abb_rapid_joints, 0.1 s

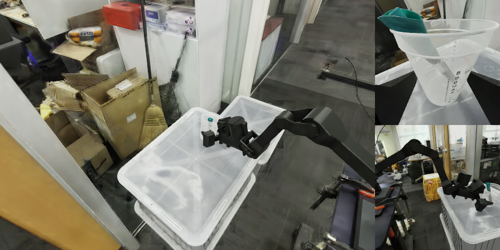R joints -14 159 86 53 1 19, 603 -148 76, 91 -24 -34, -34 -89 -29, 77. Camera 306 399 729, 44 -56 -70, -82 -57 -5
MoveAbsJ [-13.6,159.1,85.9,53.1,0.9,18.6], vmax, fine, tool0;
g_MoveTo 76.6;

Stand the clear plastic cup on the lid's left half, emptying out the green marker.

MoveAbsJ [-13.1,151.3,76.1,49.6,-2.3,39.1], vmax, fine, tool0;
g_MoveTo 74.2;
